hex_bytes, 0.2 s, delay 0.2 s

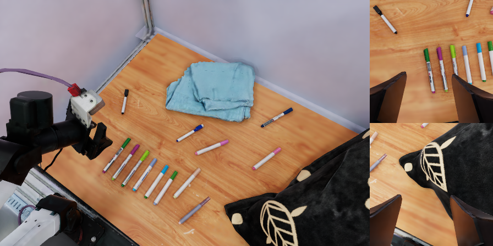R 215 529 -68, 10 59 80, 99 1 -13, 70. L -229 588 250, 51 66 55, 74 0 -67, 69. Camera 772, -1 90 43, 100 1 0

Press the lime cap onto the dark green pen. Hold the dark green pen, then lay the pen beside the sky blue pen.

800800800800800800346800800800800800800368
